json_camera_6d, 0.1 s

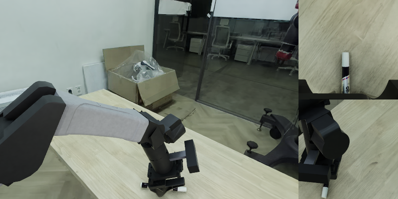R 33 273 550, 36 82 44, -9 51 -86, 48. Camera 502, 4 -90 -44
{"arm": {"position": [0.033, 0.273, 0.550], "rotation": [0.927, -0.272, -0.257, -0.090, 0.505, -0.858], "gripper": 0.048}}

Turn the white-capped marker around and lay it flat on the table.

{"arm": {"position": [0.040, 0.271, 0.554], "rotation": [0.926, -0.274, -0.259, -0.082, 0.525, -0.847], "gripper": 0.048}}
